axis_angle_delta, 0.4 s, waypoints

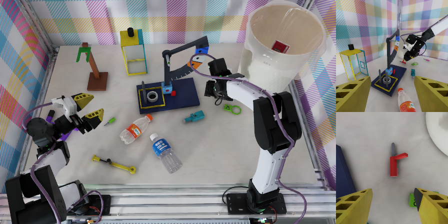R 439 -214 62, 48 -10 -87, -21 -98 -1, 60. L 277 237 240, 61 -79 7, -79 -61 1, 63. Camera -166 -6 948, 50 1 -87, -1 -100 -1

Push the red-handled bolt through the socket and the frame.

right position: 2.2 -0.7 -3.6; rotation: 0.03 1.00 0.05 2.7; gripper: 4.4
left position: 0.0 0.0 0.0; rotation: 0.85 -0.49 -0.22 0.1; gripper: 6.3
